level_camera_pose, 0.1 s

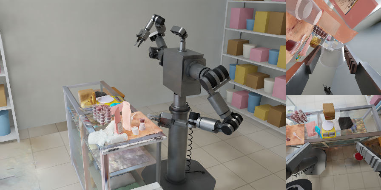R -53 394 2379, -54 82 -22, -34 3 94, 78. L 54 777 1681, -96 -11 25, -7 -79 -61, 37. Camera 877, 0 34 94, 100 0 0
R487598845446582478466503594078 L513694670404489525493421439037

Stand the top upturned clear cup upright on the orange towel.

R487598845446581478466503594078 L518697670401495510494451413034
